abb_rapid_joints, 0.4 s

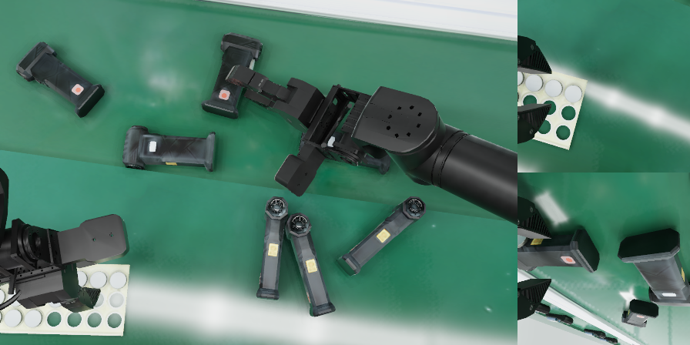R joints -65 -29 102 -75 34 -5 3, 532 89 30, 43 74 -52, 7 55 83, 51. L joints 65 98 45 -151 85 75 15, 171 267 57, 0 0 -100, -93 -37 0, 37. Camera 157 6 810, 27 4 -96, 14 -99 0
T_ROB_R: MoveAbsJ [-64.6,-28.6,102.2,-74.9,34.3,-4.9,2.7], vmax, fine, tool0;
T_ROB_R: g_MoveTo 51.3;
T_ROB_L: MoveAbsJ [65.2,98.3,45.4,-151.0,85.1,74.8,14.6], vmax, fine, tool0;
T_ROB_L: g_MoveTo 37.3;

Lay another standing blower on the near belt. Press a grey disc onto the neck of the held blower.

T_ROB_R: MoveAbsJ [-71.8,-40.1,102.4,-98.7,35.5,0.7,22.4], vmax, fine, tool0;
T_ROB_R: g_MoveTo 52.3;
T_ROB_L: g_MoveTo 37.7;
